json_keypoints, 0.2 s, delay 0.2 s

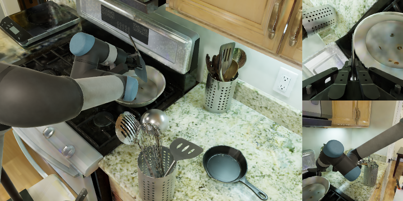R 694 356 213, 73 -10 -67, -50 60 -63, 4. Camera 60 -330 943, 51 50 -70, 69 -72 0
{"arm": {"points": [606.0, 369.0, 294.2, 699.7, 349.3, 220.8, 687.8, 363.6, 205.7]}}

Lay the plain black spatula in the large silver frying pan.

{"arm": {"points": [612.7, 405.5, 195.4, 710.3, 387.4, 127.3, 702.1, 400.8, 114.9]}}
